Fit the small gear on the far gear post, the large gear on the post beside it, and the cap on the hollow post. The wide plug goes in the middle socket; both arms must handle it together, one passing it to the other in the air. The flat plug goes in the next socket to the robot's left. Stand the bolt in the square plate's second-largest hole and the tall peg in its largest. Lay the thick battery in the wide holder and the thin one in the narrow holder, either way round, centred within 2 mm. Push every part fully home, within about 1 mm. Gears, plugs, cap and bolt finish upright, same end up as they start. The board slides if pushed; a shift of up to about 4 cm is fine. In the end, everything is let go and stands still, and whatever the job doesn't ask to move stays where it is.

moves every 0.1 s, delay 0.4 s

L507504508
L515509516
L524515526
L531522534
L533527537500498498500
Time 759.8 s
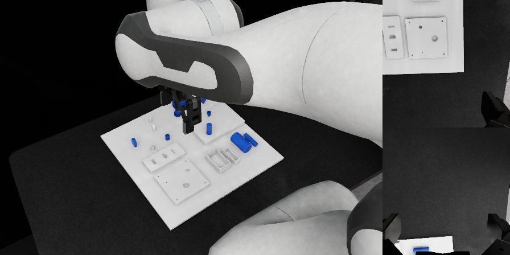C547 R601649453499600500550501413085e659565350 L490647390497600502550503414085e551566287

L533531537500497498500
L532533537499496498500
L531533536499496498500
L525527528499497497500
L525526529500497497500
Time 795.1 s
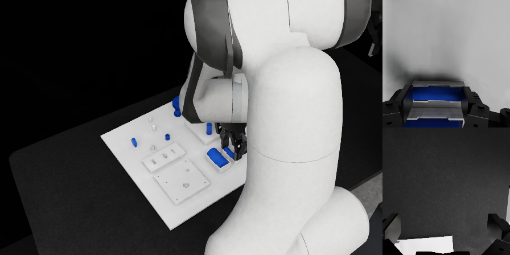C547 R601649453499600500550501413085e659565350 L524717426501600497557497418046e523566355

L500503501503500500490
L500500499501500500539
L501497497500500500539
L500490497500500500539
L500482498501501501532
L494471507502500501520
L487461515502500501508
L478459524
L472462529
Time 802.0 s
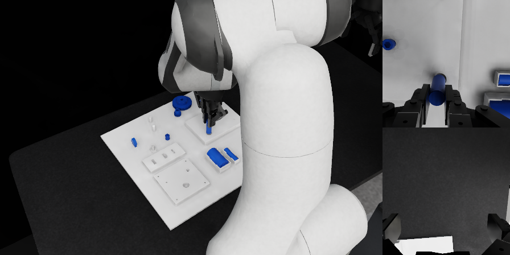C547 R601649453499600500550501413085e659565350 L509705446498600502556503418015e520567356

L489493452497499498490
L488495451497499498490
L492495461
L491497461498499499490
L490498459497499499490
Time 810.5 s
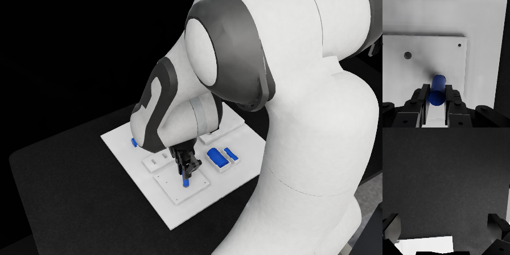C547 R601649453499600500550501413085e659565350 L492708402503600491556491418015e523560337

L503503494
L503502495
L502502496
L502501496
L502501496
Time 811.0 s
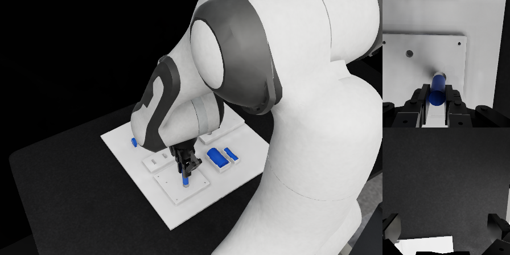C547 R601649453499600500550501413085e659565350 L492707402503600492556492418015e524559336

L502501496
L502501496
L502501497
L501500498
hold
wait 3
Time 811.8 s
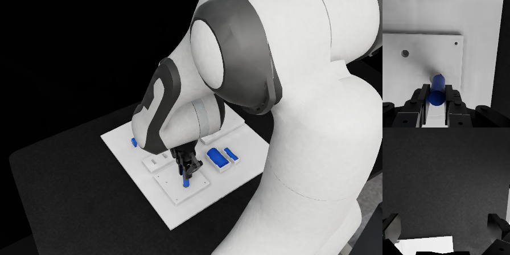C547 R601649453499600500550501413085e659565350 L493708401503600491556491418015e524559336

L500501500500499499490
L499504501500499498490
L499505501
L498507501499500498490
L498507502
L497507503
L497507504
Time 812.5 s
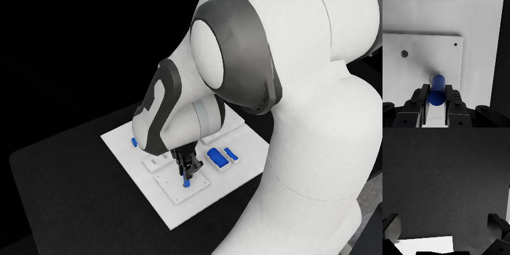C547 R601649453499600500550501413085e659565350 L493708401504600492558491419015e524559336

L496506505
L496506506
L495506507499500498490
L495507508
L494507509
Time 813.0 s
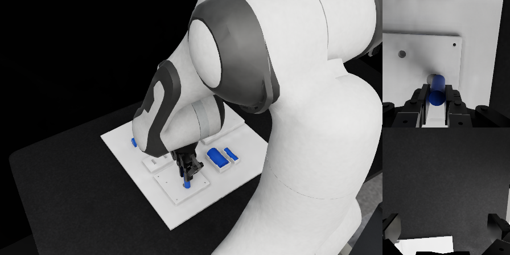C547 R601649453499600500550501413085e659565350 L493709400504600491558491419015e523560337

L495507508
L496507507
L497507505
L497507505
L498506504
L498504504
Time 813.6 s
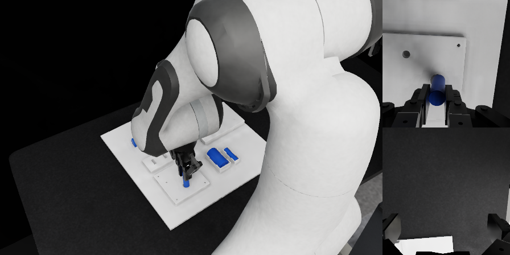C547 R601649453499600500550501413085e659565350 L492709402505600492558491419015e522560338

L498502504
L498501504
L498501504
L498501504
L499501502502501501490
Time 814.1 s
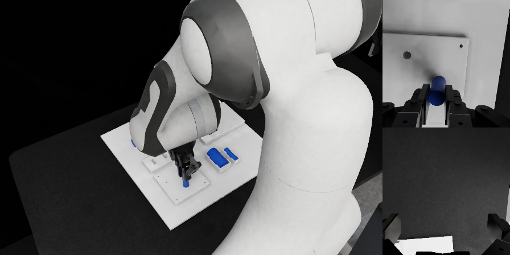C547 R601649453499600500550501413085e659565350 L492711402506599491559489420015e522560339

L500502500504502502490
L501502499506502503490
L502503497508502504490
L502502496509502504490
L502502495510501505490
L502502496507501504490
L502502497505501503490
L502502497503501501490
L501502498
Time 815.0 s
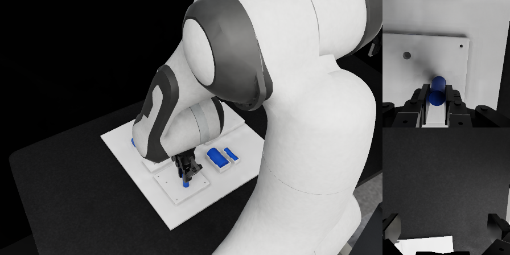C547 R601649453499600500550501413085e659565350 L492711401503600496558495419015e522560338

L501502498
L501502498
L501502498
L501502498
L501499499501500500540
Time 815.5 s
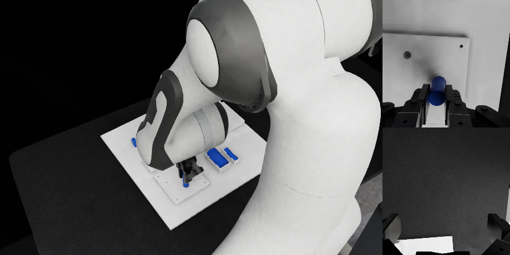C547 R601649453499600500550501413085e659565350 L492711401501600499558498419015e523560337

L500497500500500500540
L500488500502501501540
L500480501503501503540
L504473513503501503540
L508468524503502503535
L510470524502501502523
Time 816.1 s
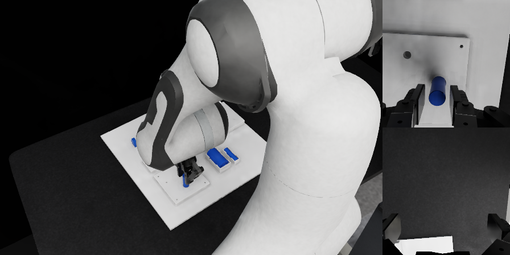C547 R601649453499600500550501413085e659565350 L492711401502600499559498419037e523560337

L514476530500500501510
L517483534
L519487540
L516493532
L514498534
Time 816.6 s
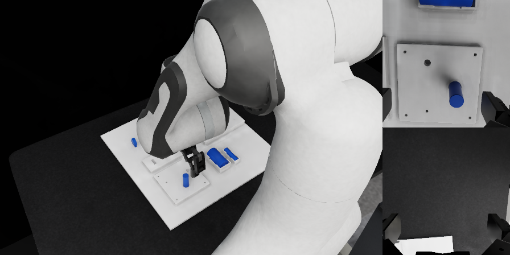C547 R601649453499600500550501413085e659565350 L493704410500600503557503418085e525559336

L513502536
L513503542497500501500
L510503534497500501500
L511504536497500501500
L511504538497500501500
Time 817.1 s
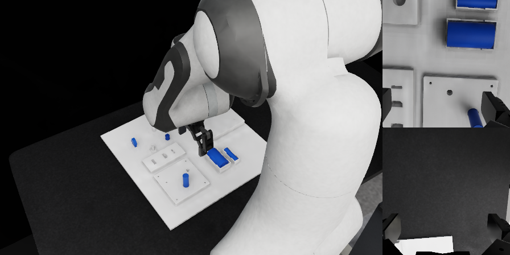C547 R601649453499600500550501413085e659565350 L498701422500600504558503419085e524560340

L512504542497500502500
L510502534497501502500
L510504536497501502500
L510505538497500502500
L510506542497500503500
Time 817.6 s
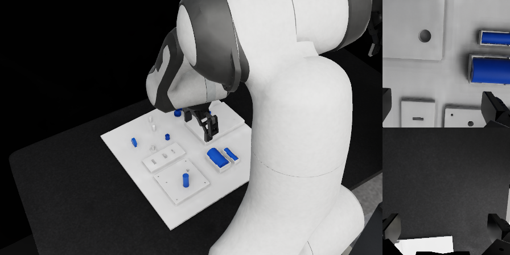C547 R601649453499600500550501413085e659565350 L502703437502600503558501419085e520564350

L508504534498500503500
L507507533498500503500
L505508529498500503500
L504508527498500504500
L503506525498500504500
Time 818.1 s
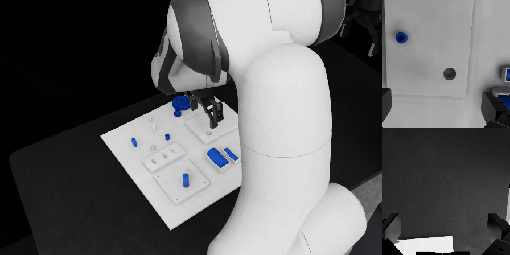C547 R601649453499600500550501413085e659565350 L507706451503600502558500418085e517570359

L501504521498500504500
L500503516498501504500
L498502511498501505500
L497502508498500505500
L498501506498500505500
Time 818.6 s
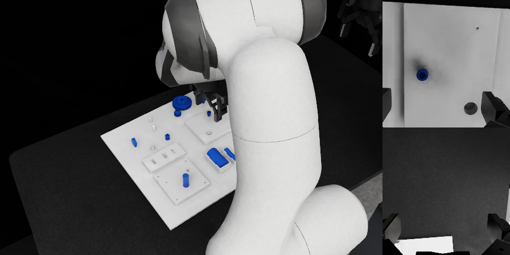C547 R601649453499600500550501413085e659565350 L510711460505600502558499419085e515576367

L498501506499500505500
L498500507499500505500
L498499506499500505500
L498497505499500505500
L497495504499500505500
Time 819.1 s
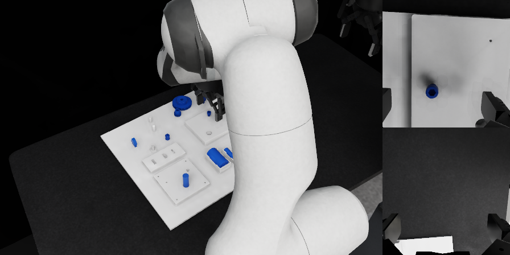C547 R601649453499600500550501413085e659565350 L510715463505600501558498418085e515579371

L497493503499500505500
L496492502500500505500
L496492502500501505500
L497492502500501505500
L498492501499500504500
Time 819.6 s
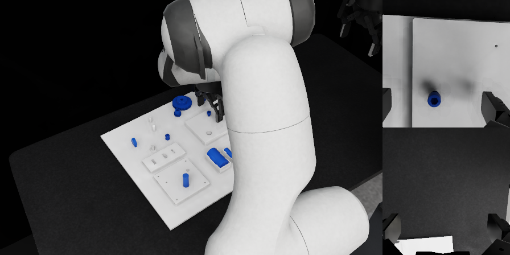C547 R601649453499600500550501413085e659565350 L511717464505600500558498419085e515581373

L499493500
L499494498
L499495497
L499496497
L499497497
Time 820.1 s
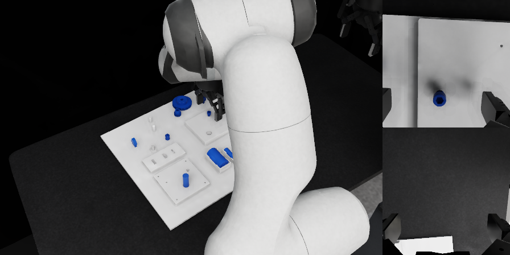C547 R601649453499600500550501413085e659565350 L510716465501600500558499418085e515581373

L500499497
L501500497
L501501497
L501501497
L501501497
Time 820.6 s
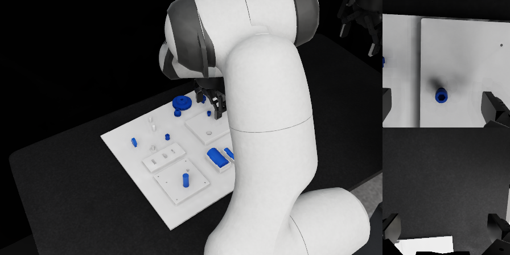C547 R601649453499600500550501413085e659565350 L510714465500600500558500418085e516580373

hold
hold
hold
hold
hold
hold
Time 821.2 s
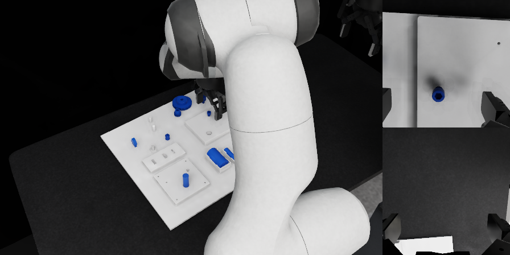C547 R601649453499600500550501413085e659565350 L510715464500600499558499418085e516580373

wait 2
L500500501501500499460
L500500502501500499460
L500500501501500499460
L500500501501500499460
L500501500500500499460
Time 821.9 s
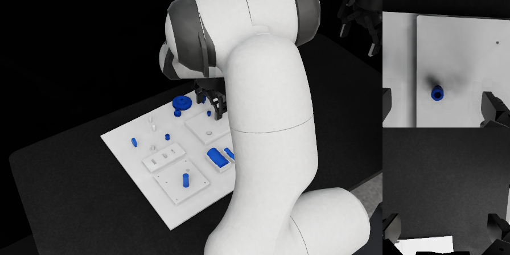C547 R601649453499600500550501413085e659565350 L510715464500600499558499418083e516580373

L500500500500500499460
L501500500500500499472
L501500500500501499487
L501500501500501500488
L501500501500501500488
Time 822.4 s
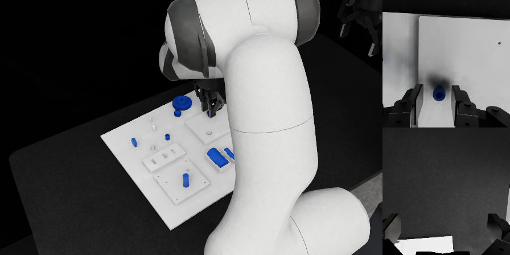C547 R601649453499600500550501413085e659565350 L510715464500600500558500419013e516580372

L501501501500501500488
hold
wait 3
L501497501
L501493501
L501488501501500501490
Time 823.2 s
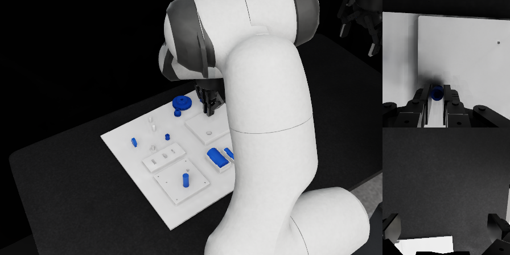C547 R601649453499600500550501413085e659565350 L510714464500600500558500418012e516580372

L500484501502500501490
L500479501
L500477501503500501490
L499476495
L497475489
L492478474499500500490
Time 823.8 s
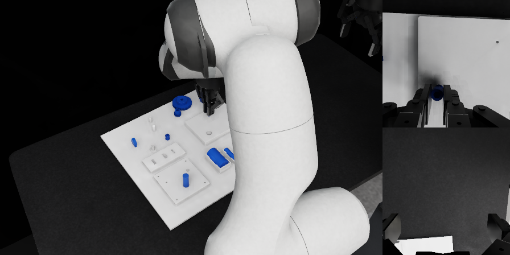C547 R601649453499600500550501413085e659565350 L510712464500600501557501418012e516578371

L488483460497499499490
L489488460497499498490
L488491454496499498490
L488492452495499498490
L488493450495499498490
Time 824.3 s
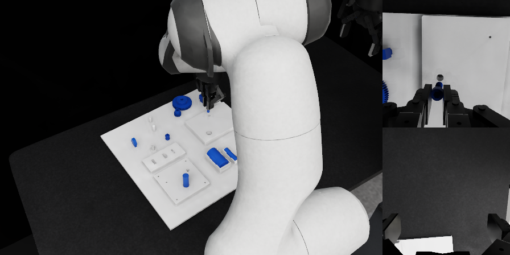C547 R601649453499600500550501413085e659565350 L508706462499600503556503417012e517574366

L488495447495499498490
L487495446495499498490
L488496446495499498490
L487497447495499498490
L487499447495499498490
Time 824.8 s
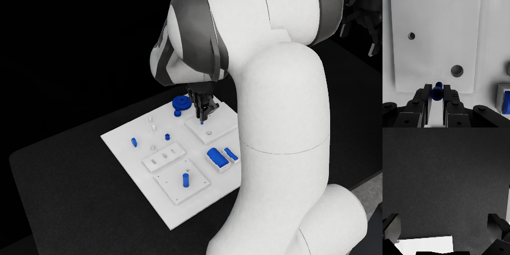C547 R601649453499600500550501413085e659565350 L503705446500600498556498417012e518569358

L488500450495498498490
L491499463497498498490
L493500469497498499490
L494501474
L494502476498499499490
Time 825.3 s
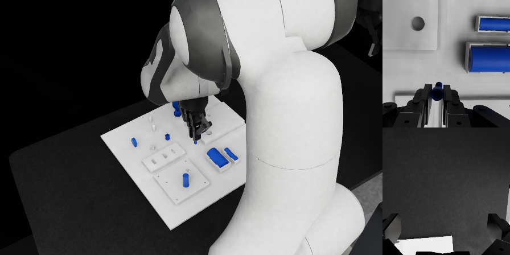C547 R601649453499600500550501413085e659565350 L497706427502600491556492418012e519564350

L493502479
L493502482
L494500487
L496500490
L496501492
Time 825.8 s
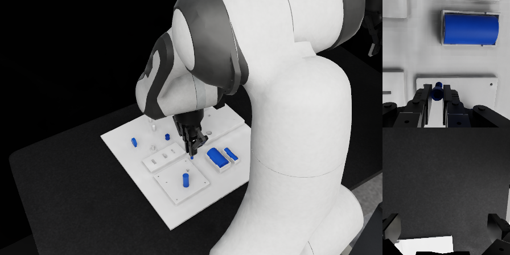C547 R601649453499600500550501413085e659565350 L496708418503599488556488418011e519563347

L496502492500499499490
L496504492
L495505492
L496504494
L496503496
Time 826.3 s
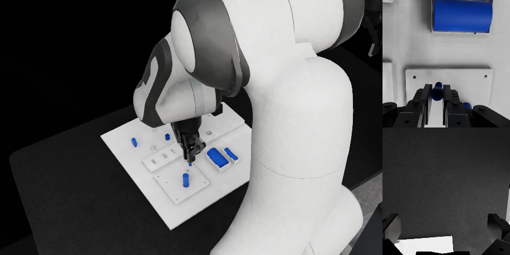C547 R601649453499600500550501413085e659565350 L495710415503599488556488418011e519563346

L497502498
L497501499
L497501500
L497501500
hold
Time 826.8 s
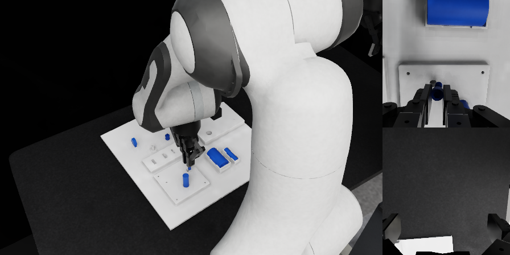C547 R601649453499600500550501413085e659565350 L495711413504599487556487418011e519563346

hold
hold
hold
hold
L501504501501500499490
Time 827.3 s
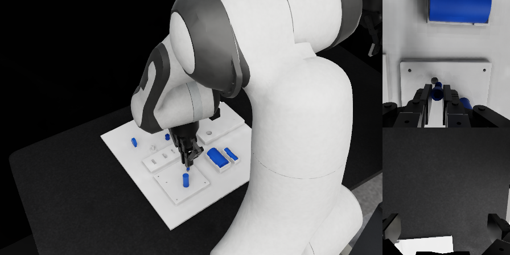C547 R601649453499600500550501413085e659565350 L493711413504599488557488419011e519563346

L501507501501499498490
L500507501
L499508501
L499507501
L499506502
L499505503500500499490
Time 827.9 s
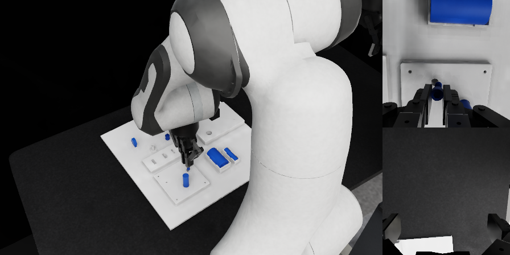C547 R601649453499600500550501413085e659565350 L494712413505599489558488419011e518563346

L499504504
L499505505
L498505505
L498506506
L498507506499500498490
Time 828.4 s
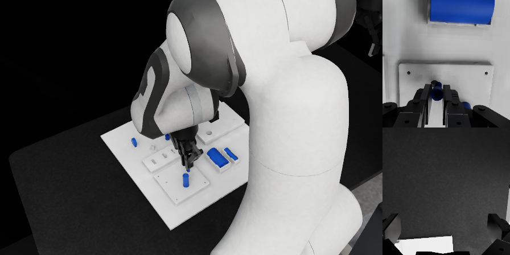C547 R601649453499600500550501413085e659565350 L494713413506599489558488419011e518564347

L498507507
L498507507
L498507506
L498507506
L499507505
L499507504
L499505503
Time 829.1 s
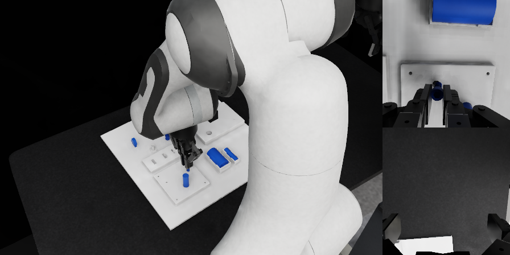C547 R601649453499600500550501413085e659565350 L493713413506599490558488419011e517564348

L499502503
L499501503
L499501503
L500502502502500501490
L500502501505500502490
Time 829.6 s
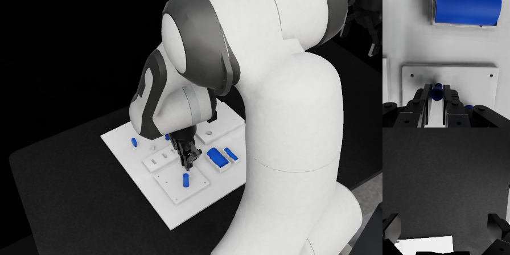C547 R601649453499600500550501413085e659565350 L493714414507599489558487419011e516564349

L501502499508500504490
L502503498510500505490
L502503497511500505490
L502502496511500505490
L502501497508500504490
L502501497506500503490
L502501498503500502490
L501501498
